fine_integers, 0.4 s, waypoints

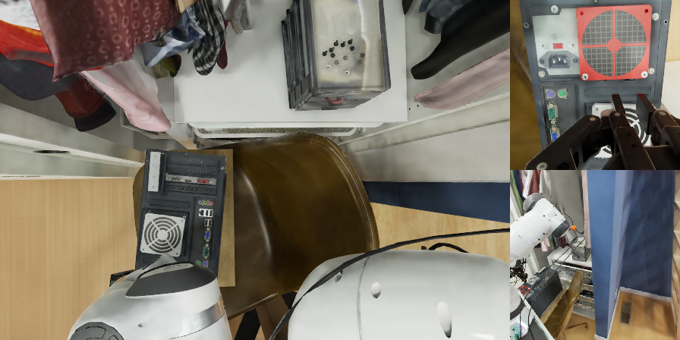R 148 369 -33, 0 -1 -100, -27 96 -1, 21. Camera 372 317 731, 5 -7 -100, 37 -93 8
14752,36863,-3275,4248,-31125,178,2098

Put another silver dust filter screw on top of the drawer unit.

12268,39248,-5542,4451,-31104,58,2050
